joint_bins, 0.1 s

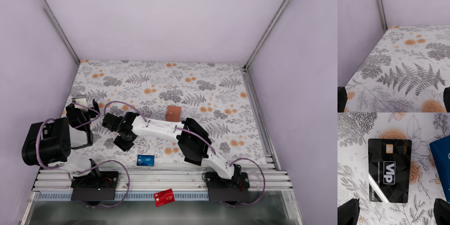R joints 71 135 116 -58 2 13, 178 175 58, 10 20 -97, 84 -54 -2, 72. L joints 14 91 13 65 -3 7, 356 408 114, 93 31 -22, 28 -95 -13, 93. Camera -110 4 850, 49 -4 -87, 0 -100 4

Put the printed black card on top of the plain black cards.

128 131 133 125 129 129 198 128 128 128 128 128 128 255
